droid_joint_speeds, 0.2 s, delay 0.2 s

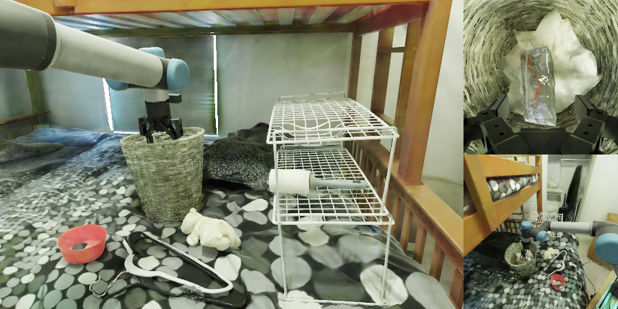R joints -156 -50 63 -108 -89 -12, 652 445 228, 8 6 -99, 59 -81 0, 78. Camera 232 -476 511, 58 76 -30, 79 -61 -1

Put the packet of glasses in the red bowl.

[0.01, 0.12, 0.16, -0.28, 0.00, 0.01, 0.08]
